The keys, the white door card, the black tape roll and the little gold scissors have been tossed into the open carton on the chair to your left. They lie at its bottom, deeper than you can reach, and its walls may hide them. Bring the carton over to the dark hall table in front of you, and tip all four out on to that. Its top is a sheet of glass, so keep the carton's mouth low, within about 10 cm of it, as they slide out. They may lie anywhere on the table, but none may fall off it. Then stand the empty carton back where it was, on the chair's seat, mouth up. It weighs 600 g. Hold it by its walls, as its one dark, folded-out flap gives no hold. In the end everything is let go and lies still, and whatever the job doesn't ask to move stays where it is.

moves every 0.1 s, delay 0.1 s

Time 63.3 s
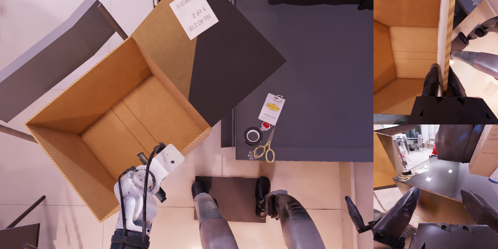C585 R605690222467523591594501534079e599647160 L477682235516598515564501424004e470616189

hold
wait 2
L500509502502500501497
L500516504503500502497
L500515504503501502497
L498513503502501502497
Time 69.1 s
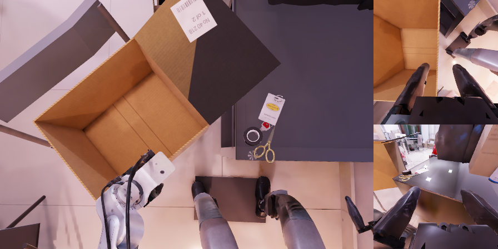C585 R605690222467523591594501534079e599647160 L472668232514597519564506423043e467604183

hold
hold
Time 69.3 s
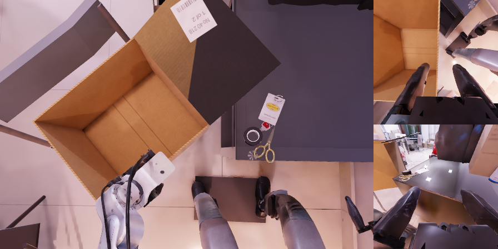C585 R605690222467523591594501534079e599647160 L472668232514597519564506423043e467604183

done
